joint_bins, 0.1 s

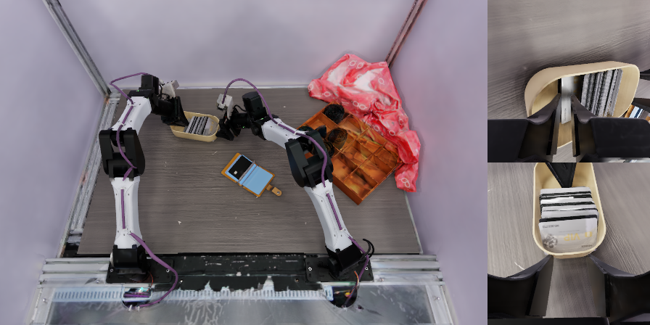R joints 27 144 110 2 -43 -23, 511 72 41, 24 89 -40, 96 -27 -1, 50. L joints 0 146 127 -45 31 -4, 552 214 28, 37 -52 -77, -17 -85 49, 14. Camera -158 -29 966, 49 1 -87, -1 -100 -2

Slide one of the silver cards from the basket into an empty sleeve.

128 128 128 128 128 128 143 128 128 128 128 128 128 41
